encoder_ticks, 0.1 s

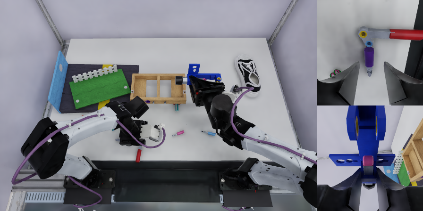R joints 45 58 32 19 33 97, 300 -94 267, 97 21 -10, -11 3 -99, 24. L joints -45 81 46 -47 11 49, 158 149 47, -3 -23 -97, -100 8 1, 44. Camera -181 12 955, 48 2 -88, 1 -100 -2
2562,2713,2412,2269,2424,3147,24,1538,2964,2573,1517,2173,2607,44

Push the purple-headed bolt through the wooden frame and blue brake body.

2562,2713,2412,2269,2424,3147,12,1545,2980,2547,1564,2176,2626,44
